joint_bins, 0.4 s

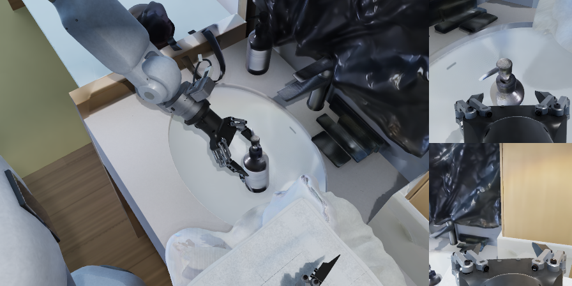R joints -123 33 108 138 90 -37 -3, 421 -330 279, 92 26 -30, 27 -96 -1, 90. L joints 138 53 -64 -97 -98 -10 3, 539 25 -50, 40 -68 -61, -83 -56 8, 89. Camera 187 -329 821, 30 43 -85, 83 -56 0

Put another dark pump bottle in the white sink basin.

128 128 128 128 128 128 128 255 117 116 134 118 132 130 131 255
